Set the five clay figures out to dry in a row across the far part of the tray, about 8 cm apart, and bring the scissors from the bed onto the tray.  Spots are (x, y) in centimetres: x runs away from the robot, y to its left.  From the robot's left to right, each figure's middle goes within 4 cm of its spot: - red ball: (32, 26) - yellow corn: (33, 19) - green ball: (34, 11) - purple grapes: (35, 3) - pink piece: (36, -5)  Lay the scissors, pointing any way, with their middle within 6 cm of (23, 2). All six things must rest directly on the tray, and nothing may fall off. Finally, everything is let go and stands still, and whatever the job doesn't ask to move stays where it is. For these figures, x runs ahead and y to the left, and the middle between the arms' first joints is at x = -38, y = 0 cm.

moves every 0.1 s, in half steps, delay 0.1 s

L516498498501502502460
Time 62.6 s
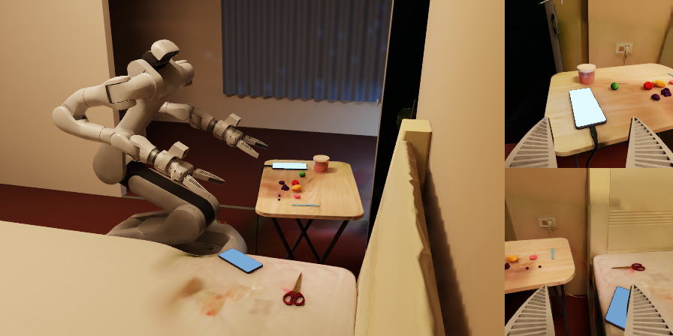C520 R469668653587538469468498405119e323616724 L512672777587540472468503405119e360615830

L534496499501506502460
L562488482501516504462
L579486472503522508487
L584478443503532508494
L581478423503538509500
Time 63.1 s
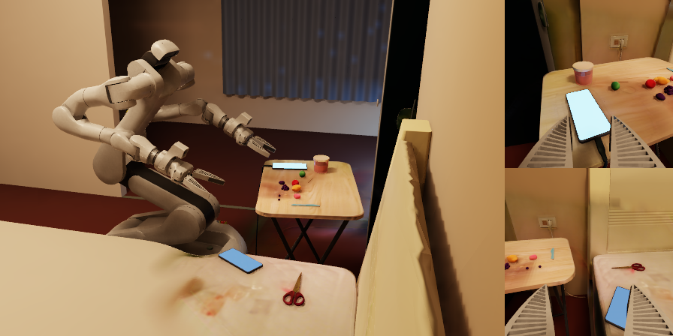C520 R469668653587538469468498405119e323616724 L523673775580547463457503410061e376631835

L571482407508542510500
L564482399512544511500
L549484411512538509500
L542482426511532507500e673480526
L530488430511528507500e652454527
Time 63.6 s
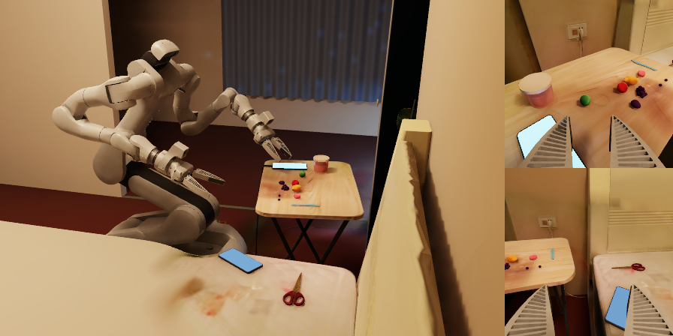C520 R469668653587538469468498405119e323616724 L535672751556559442428500431061e426646844

L534490439514522504500
L532494427515522505500
L535494418517524507500
L540486416518516502500
L546476414515508499500
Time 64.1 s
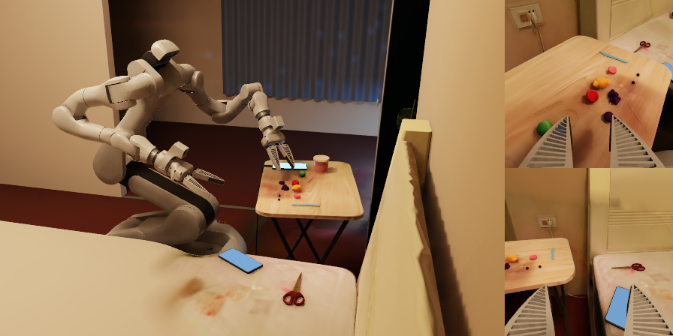C520 R469668653587538469468498405119e323616724 L536675728533571438413498451061e464631845

L542474409512502498500
L541472407510498499500e608448415
L533470425e574460434
L534468446501498496500
L515484471
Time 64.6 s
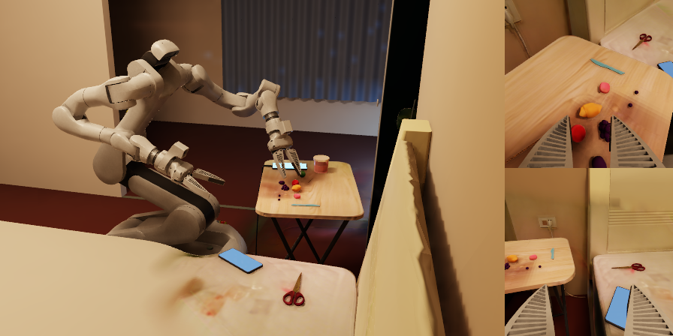C520 R469668653587538469468498405119e323616724 L540675708530578444412500453061e489619829

L506490487e509490495
L504496499e501490504
L505496502
hold
hold
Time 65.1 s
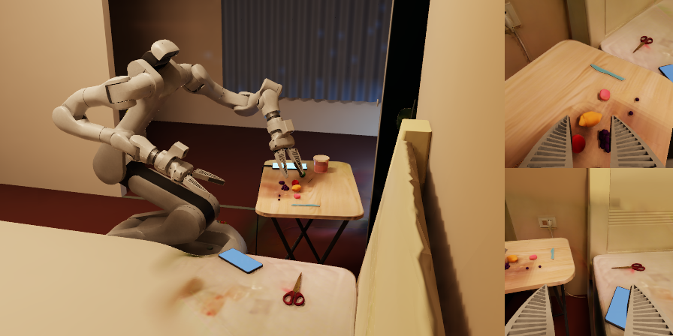C520 R469668653587538469468498405119e323616724 L542673705530578445412501453061e492617826

hold
L506508492
L509516484
L507528478e509484497
L509532478e512478498
L519522489
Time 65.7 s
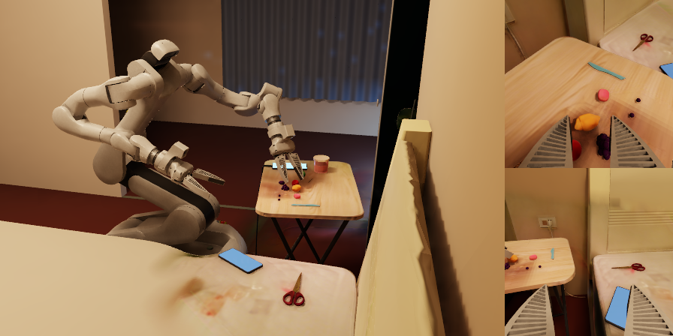C520 R469668653587538469468498405119e323616724 L542678702530578445412501453061e493616825

L514522491
L504524492
L499524496e505478509
L496520499e506472511
L510498503
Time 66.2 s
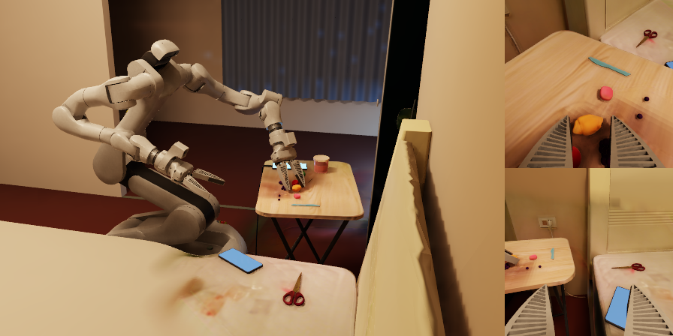C520 R469668653587538469468498405119e323616724 L544685700530578445412501453061e494614824

L504498499
L497502497
hold
hold
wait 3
L500500500500500500467
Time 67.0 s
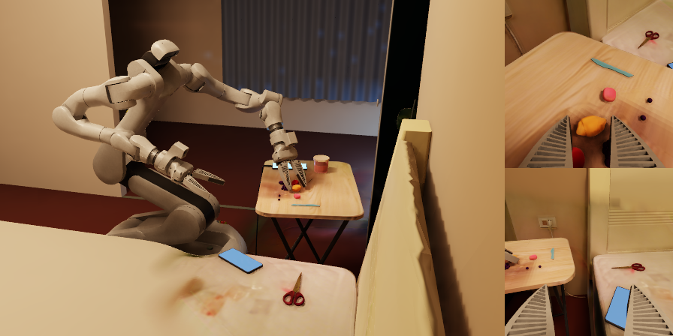C520 R469668653587538469468498405119e323616724 L545685700531577445412501453061e495612825

L500500500500500500467
L500500500500500500485
L500500500500500500491
L500500500500500500491
L500500500500500500491
L500486500
L501472502
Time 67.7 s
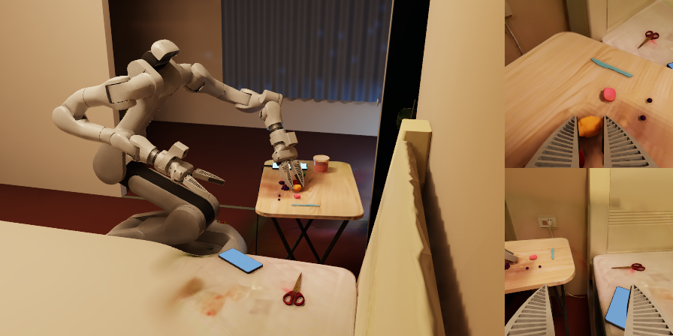C520 R469668653587538469468498405119e323616724 L544684700530578445412501453037e495611825

L527452516
L547438526499496498490e511446513
L584454547499488498490e508444516
L618472562499480498490
L626490570501476497490
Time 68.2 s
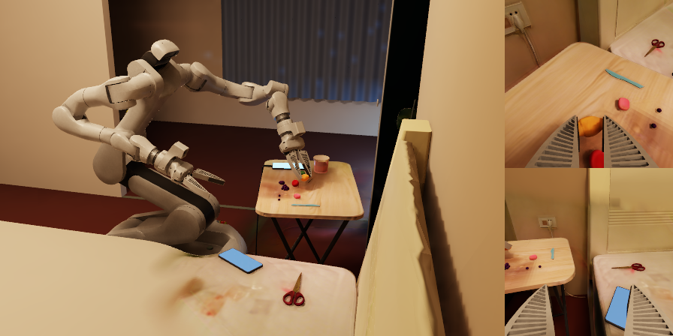C520 R469668653587538469468498405119e323616724 L556675706533577446414500448037e497604827

L621496566500474500490
L608500559500478500490
L599502552500484500490
L580514542500490500490
L570520535499494498490
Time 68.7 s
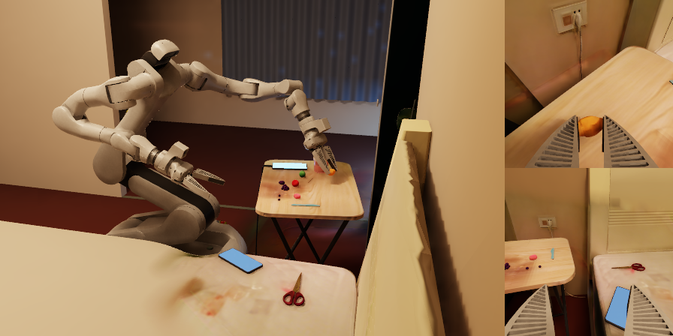C520 R469668653587538469468498405119e323616724 L584676722542578453425501434037e498600826

L541530520
L523536511
L507532502
L499528503
L497516499
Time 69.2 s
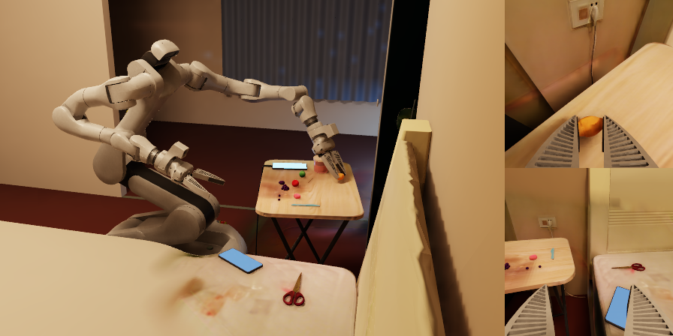C520 R469668653587538469468498405119e323616724 L593682726544577454426502433037e499600824

L496510501
L498506501
L498504501
L496504501
L496504501
L498504501
hold
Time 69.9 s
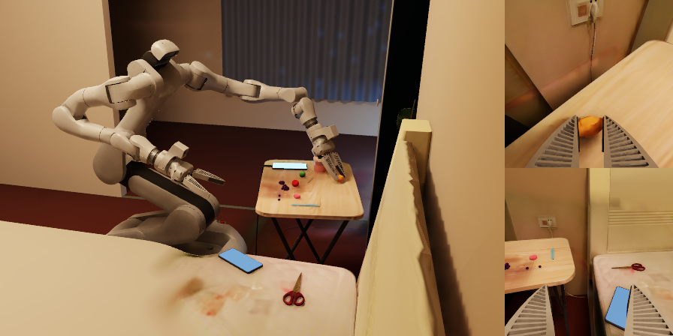C520 R469668653587538469468498405119e323616724 L592684726544577454426502433037e499600824

hold
L500498500498498501523
L500498500500500500523
L499484504500500500515
L494468506
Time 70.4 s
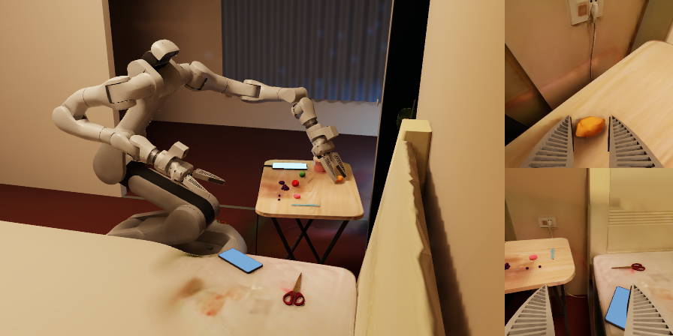C520 R469668653587538469468498405119e323616724 L592684726543577454426501433057e499600825

L463448503500502500500
L434440500503504501500
L397464492506510504500
L376486485508514506500
L368500481510518505500
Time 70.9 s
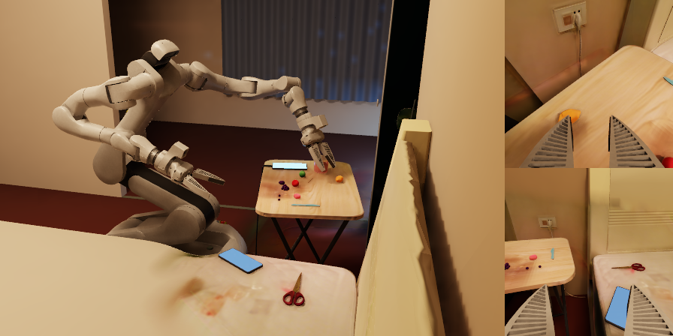C520 R469668653587538469468498405119e323616724 L576672724540579452423500436057e496598831

L369502478510518505500
L380502479508514504500e496482512
L393500480505512502500e498476511
L438486488502506499500
L463488492
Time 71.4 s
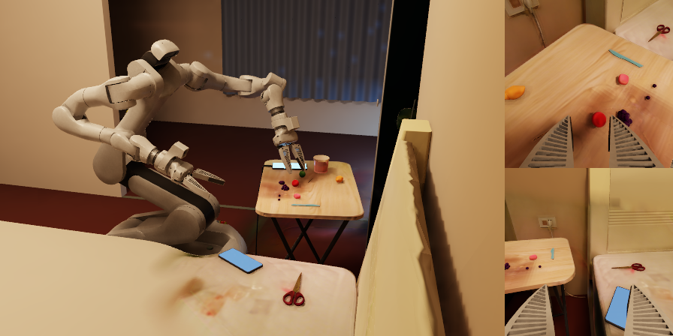C520 R469668653587538469468498405119e323616724 L544673718529583453415500447057e494596834

L482494496
L495498498
hold
hold
L506510494502500499489
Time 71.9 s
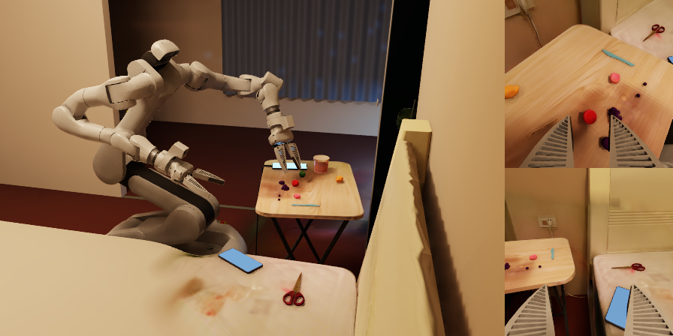C520 R469668653587538469468498405119e323616724 L541672717530583453415500447057e494596834

L512522485502500499489
L516534479500500500494
L510544475
L502544480e509506484
L497538486e506498492
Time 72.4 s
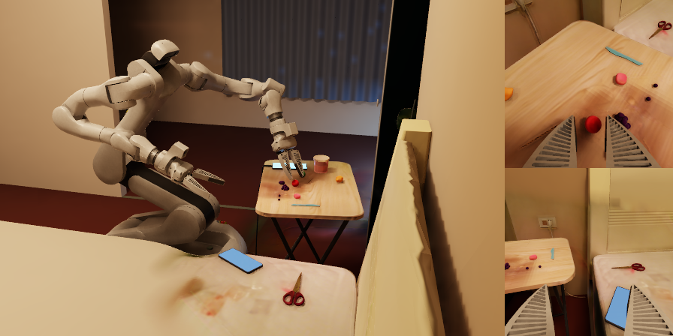C520 R469668653587538469468498405119e323616724 L544681714530584454415501447046e495600831

L508514493
L506508498
L500506500
L498504501
hold
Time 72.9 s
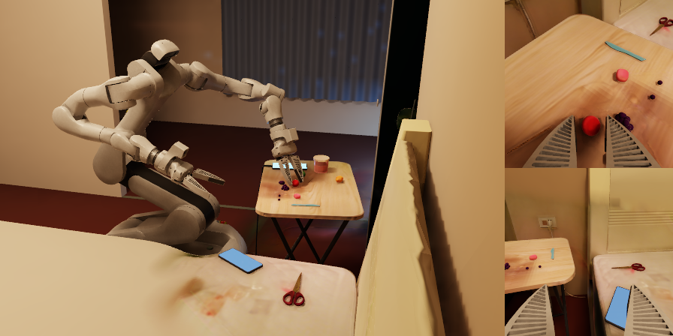C520 R469668653587538469468498405119e323616724 L545684713530583453415501447046e496600830

hold
hold
hold
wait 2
L500502500500500500468
L500502500500500500468
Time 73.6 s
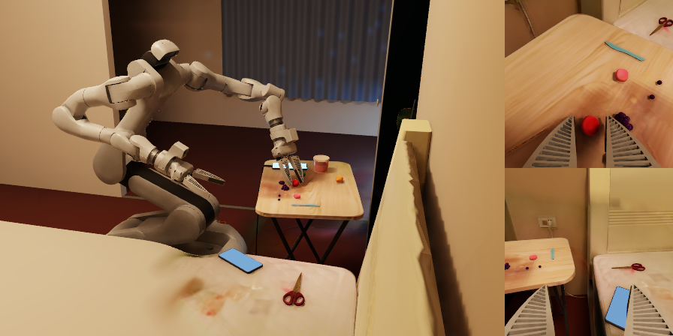C520 R469668653587538469468498405119e323616724 L544684712530583453415501447037e496600830

L497502499500500500487
L497500499500500500493
L500500500500500500493
L500500500500500500493
L500488500
L500474500
L520452510
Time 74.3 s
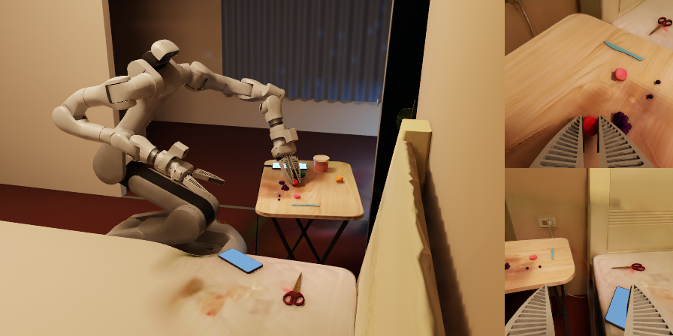C520 R469668653587538469468498405119e323616724 L543684712529584453415500447021e496599830

L541434521
L574448542499490498490
L601468558499484498490
L614484566501480497490e502468506
L615490568502476499490e504470499
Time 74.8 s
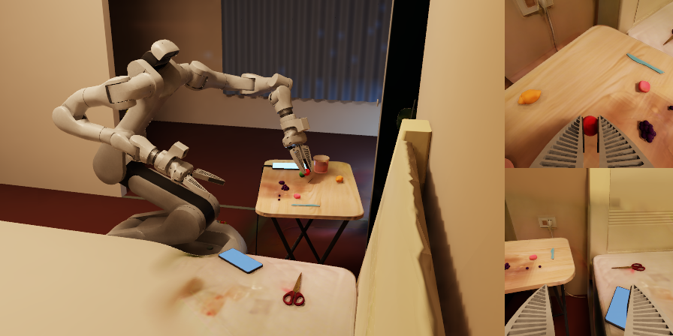C520 R469668653587538469468498405119e323616724 L559676722532584456419500441021e496593831

L616484565499476498490
L612488560497478497490
L595498553497482499490
L584500547500486500490
L570510535500492500490
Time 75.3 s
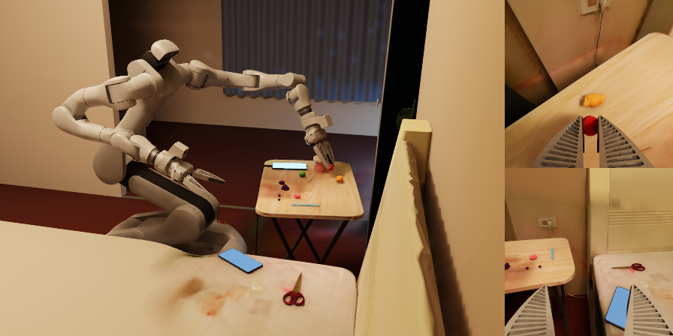C520 R469668653587538469468498405119e323616724 L586676738540584463431501427021e498590829

L556518527
L535526515
L521528505
L508524499
L502520499
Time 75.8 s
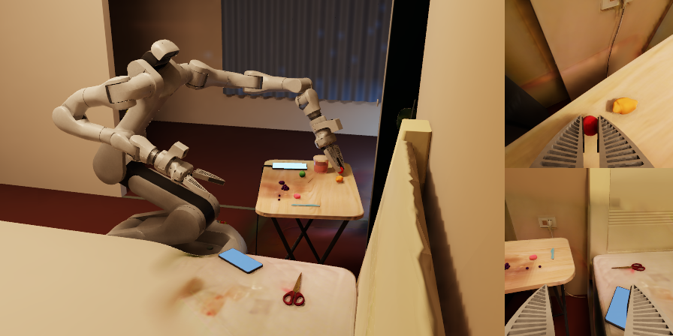C520 R469668653587538469468498405119e323616724 L596682743541584464433501426021e500590826

L501508497
hold
hold
hold
hold
L500498500499500498523
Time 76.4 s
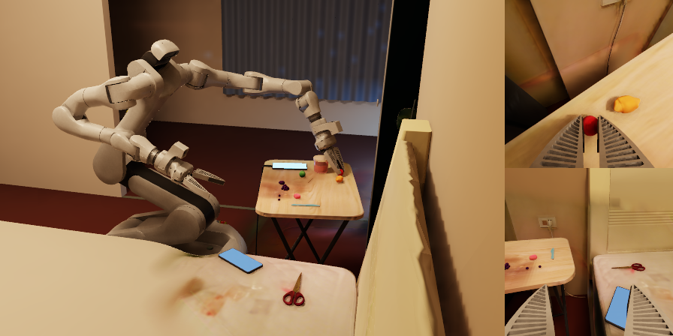C520 R469668653587538469468498405119e323616724 L596684743541584464433501426021e500590826

L500496500500500500523
L501482502500500500516
L499466503
L497434503
L496410508
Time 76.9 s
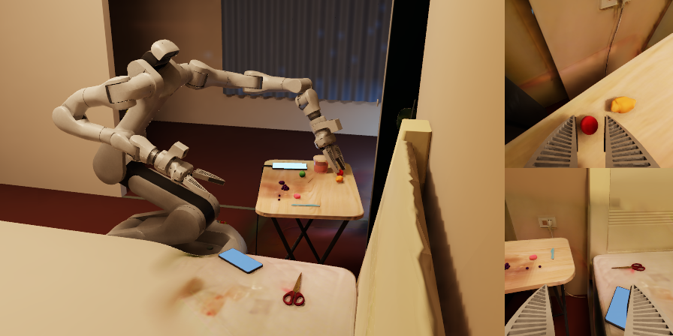C520 R469668653587538469468498405119e323616724 L595680743541584463433500426043e499589827

L474392509501504497500
L450390509501506497500
L417444510501506497500
L393500508501506497500e451492566
L378546509503506501500e446500564
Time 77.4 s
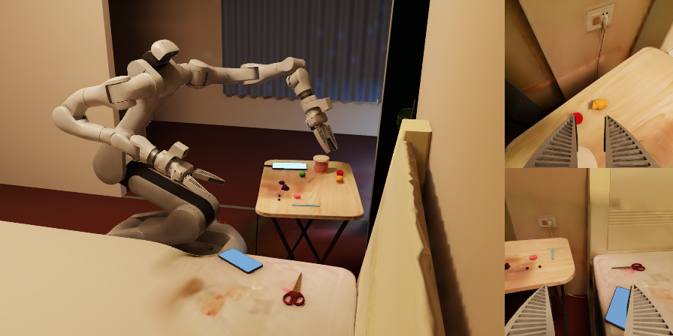C520 R469668653587538469468498405119e323616724 L581660743540583461430500429043e494582835

L386546508502504499500
L396546507502504499500
L405544506
L434532506
L455522505502502499500
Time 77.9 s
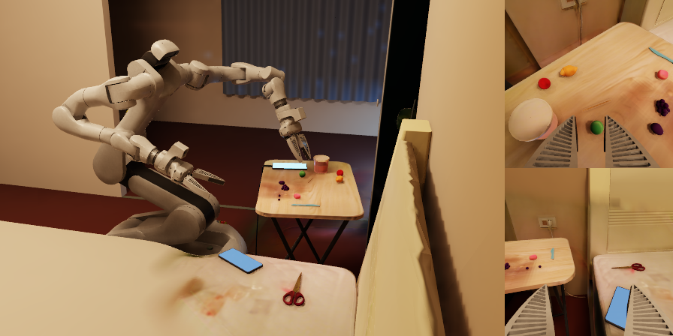C520 R469668653587538469468498405119e323616724 L554670743538583460427501432043e483583847

L479512505
L491506505e495510504
L499504503e496510501
L491514505
L496508506
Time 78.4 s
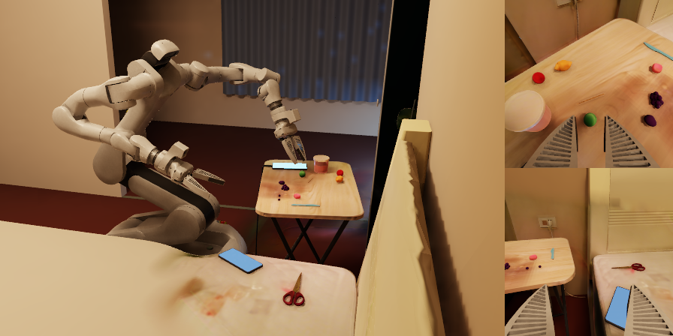C520 R469668653587538469468498405119e323616724 L551672743538583459426501433043e480583849

L499502504
L501498502
hold
hold
hold
hold
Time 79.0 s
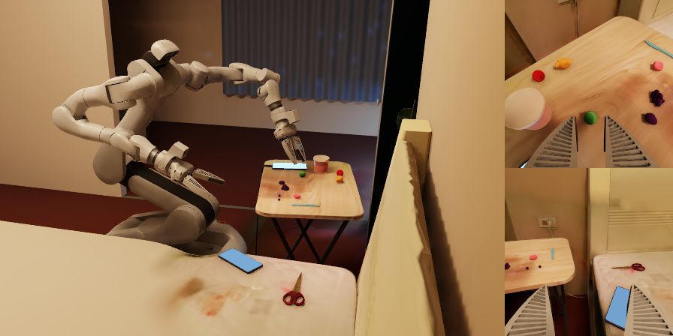C520 R469668653587538469468498405119e323616724 L550672744538583460426501432043e481584849

hold
L504512492
L510524486
L517538483
L518546479
L508544480
L501538485
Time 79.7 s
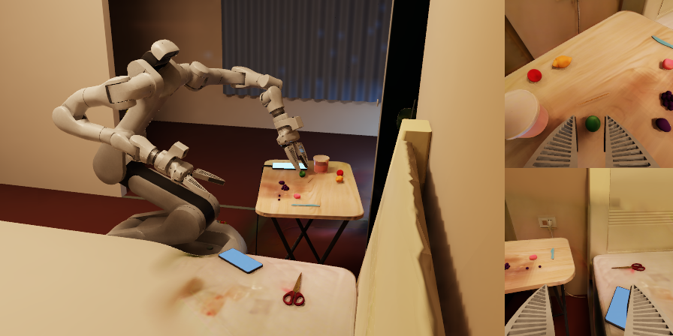C520 R469668653587538469468498405119e323616724 L554680741539583461426502432043e484588846

L499526492e501528496
L498518494e499524498
L489522500
L493512498
L497504497
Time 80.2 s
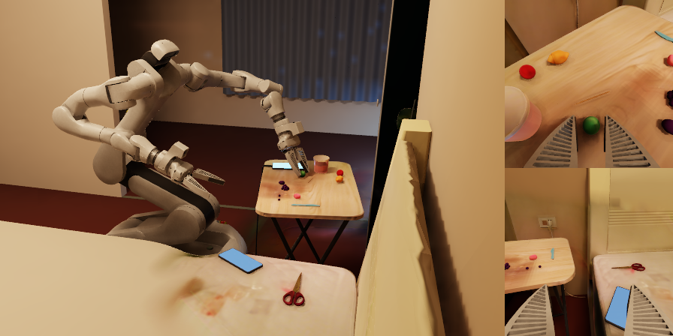C520 R469668653587538469468498405119e323616724 L554684740539583460427502432043e485592845

L497504499
hold
hold
hold
hold
hold
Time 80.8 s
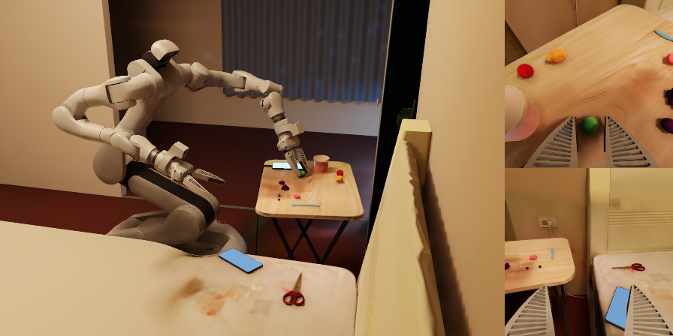C520 R469668653587538469468498405119e323616724 L554685740538583460426502433043e485592845

L500500500498500501469
L500500500498500501469
L502500499500498500486
L502498499500500500493
L502498499500500500493
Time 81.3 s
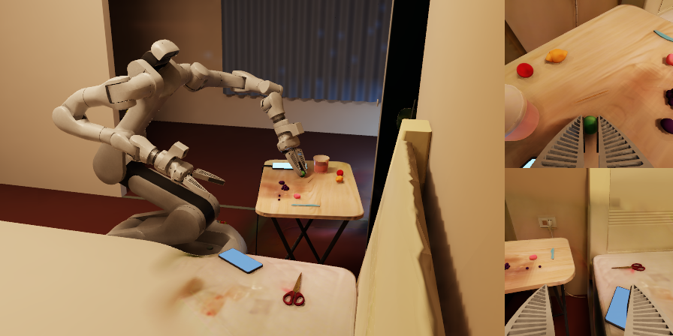C520 R469668653587538469468498405119e323616724 L554685739538583460426501432020e485592845

L500498500500500500493
L500486500
L500472500
L519452487
L534438471
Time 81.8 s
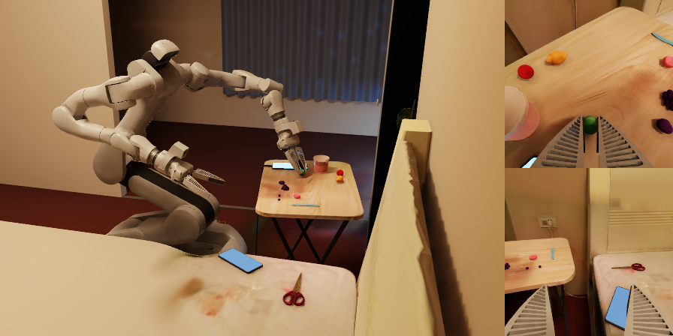C520 R469668653587538469468498405119e323616724 L554682739537584460426500432020e486592844

L563450439
L585468417
L590484407
L586488402
L574494408
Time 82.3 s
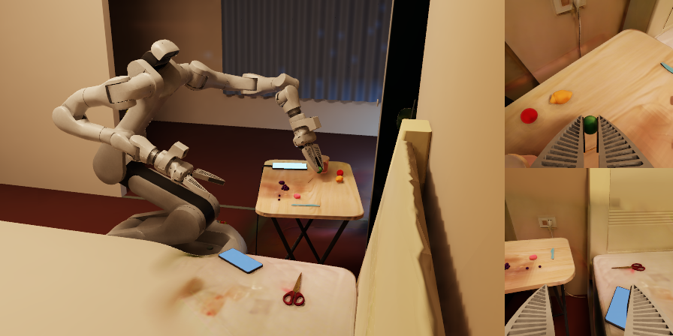C520 R469668653587538469468498405119e323616724 L572676724538584461427501432020e498593827

L566496415
L554510430
L543518440
L527526461
L513530476
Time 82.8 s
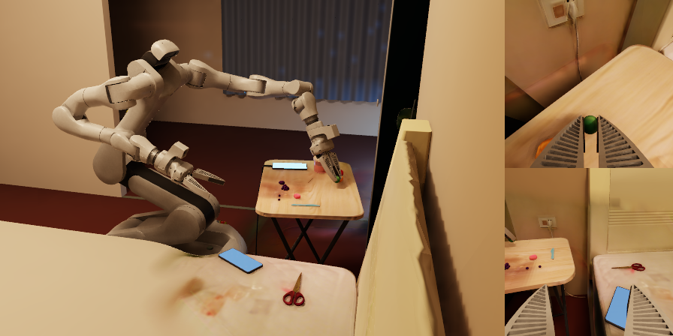C520 R469668653587538469468498405119e323616724 L587680708538584460427501432020e506592807

L505526490e502496489
L498522494e502496493
L505500496
hold
hold
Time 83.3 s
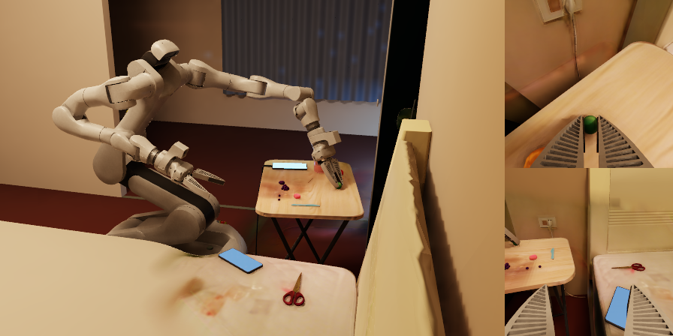C520 R469668653587538469468498405119e323616724 L588685706538583460426501432020e507592804

hold
hold
L501496497500500500527
L499496498500500500527
L496484501500500500517
L493474505
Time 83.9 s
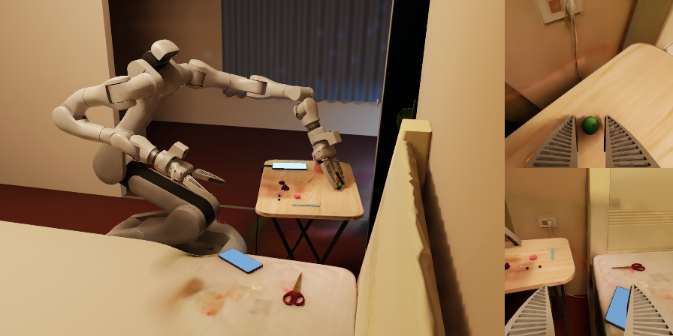C520 R469668653587538469468498405119e323616724 L588684706538583460426501432044e507592805

L472456512499502498500
L448446514
L415466517499510498500
L390486518499516496500e472510582
L379504517499518496500
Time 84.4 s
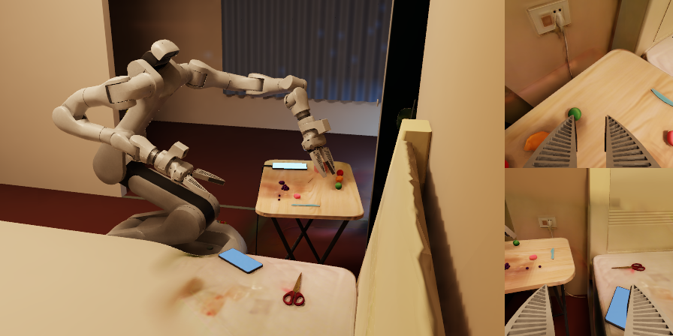C520 R469668653587538469468498405119e323616724 L574673707537582456423500437045e504591815

L380506515496520495500
L379506513494520496500
L375508512495518498500
L386508508496514499500
L404508511497510499500
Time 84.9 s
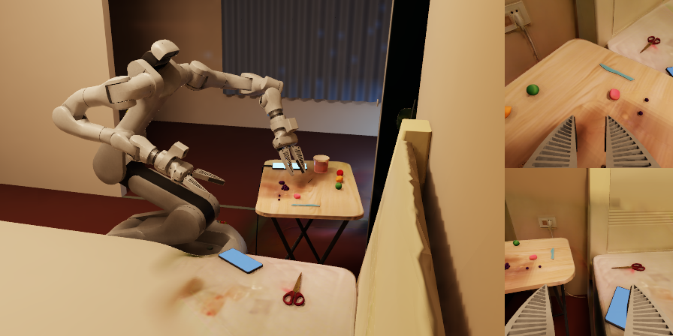C520 R469668653587538469468498405119e323616724 L543672709531578446413501451045e495593833

L435506508499506498500
L458506506
L482502504e490512508
L494502502e493512505
L495510504
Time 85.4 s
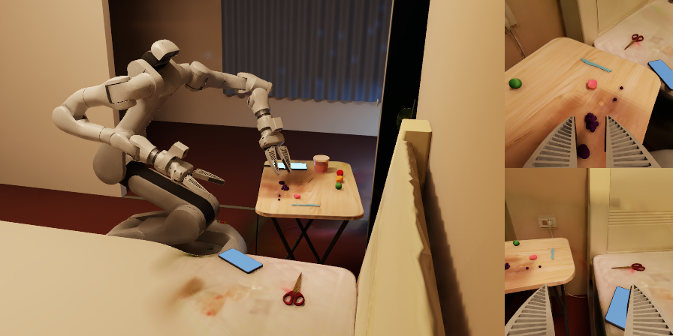C520 R469668653587538469468498405119e323616724 L531672710530577444411501454045e491594838

L497506503
L499504503
L499504503
L499504503
hold
hold
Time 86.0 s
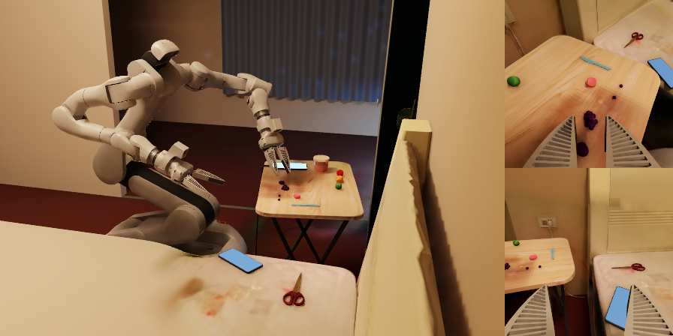C520 R469668653587538469468498405119e323616724 L531673710530577444411501454045e491595838

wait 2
L504510492
L507520485
L510530480
L510536475
L505534477
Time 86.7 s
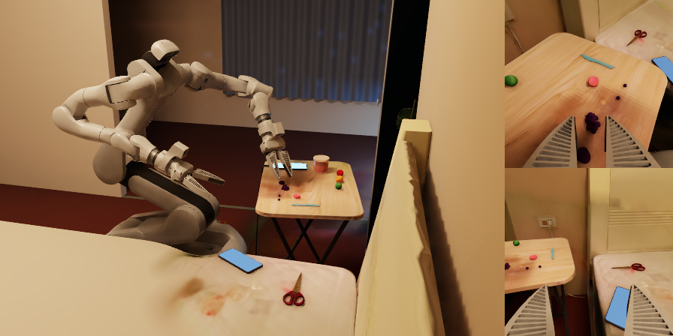C520 R469668653587538469468498405119e323616724 L533678708531578445411502454045e492598836

L500530483
L499526490
L497522492
L496516495
L497510497
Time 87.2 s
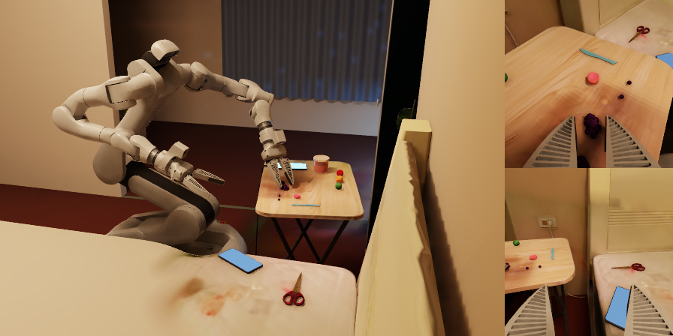C520 R469668653587538469468498405119e323616724 L534685705530578445411502454045e493602833

L499504496
L499502496
L499500496
hold
hold
hold
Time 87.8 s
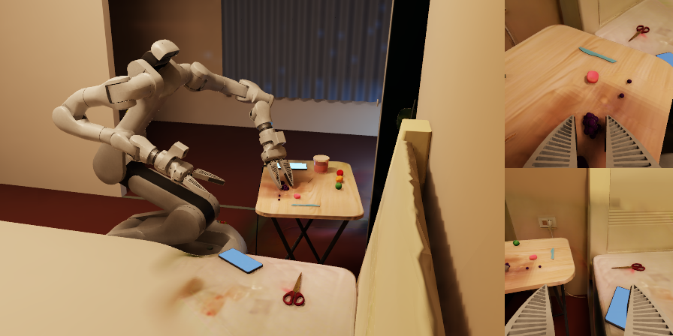C520 R469668653587538469468498405119e323616724 L533686705530578444411502454045e493602833

hold
hold
hold
L500500500498502501464
L500500500498502501464
L501502504500500500483
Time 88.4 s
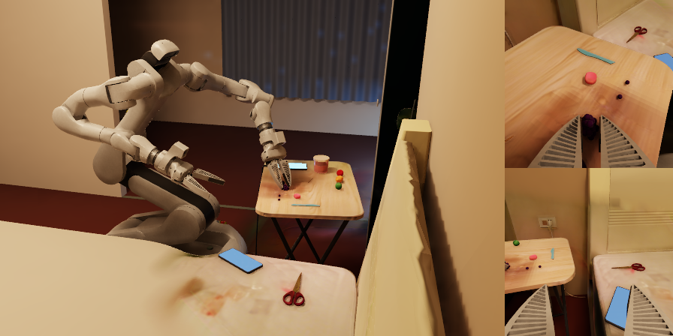C520 R469668653587538469468498405119e323616724 L533685704529577443411501455022e493602833

L501502502500500500493
L501502502500500500493
L501502502500500500493
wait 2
L501486502
L501472502
L525450491
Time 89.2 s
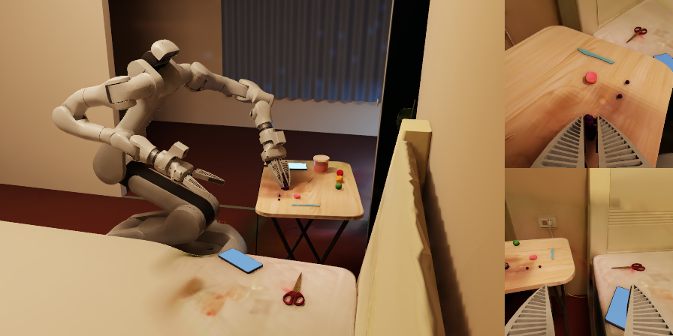C520 R469668653587538469468498405119e323616724 L533685705529577443411500455017e494602833

L552432479499498498490
L593446463499492496490
L621468453499486496490
L625484445499484498490
L622488442497486499490
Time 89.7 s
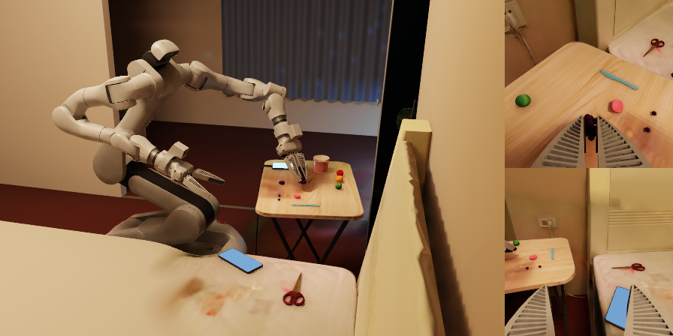C520 R469668653587538469468498405119e323616724 L553676699534578447415501448017e500599823

L610490444497488499490
L601492449498490501490e525492415
L583502454498494501490e518492424
L564516460
L541524471
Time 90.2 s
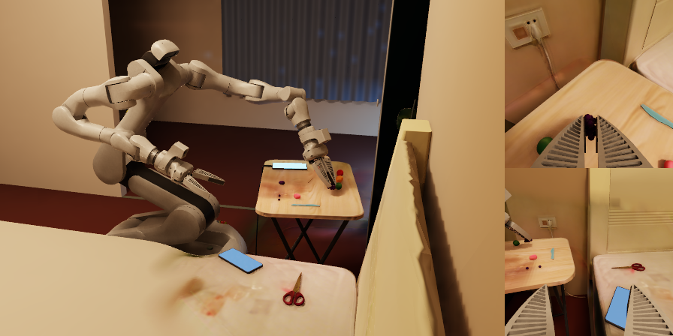C520 R469668653587538469468498405119e323616724 L579679689538578450420501440017e506597804

L524524479
L508522487
L501516491
L498508494
L498502494
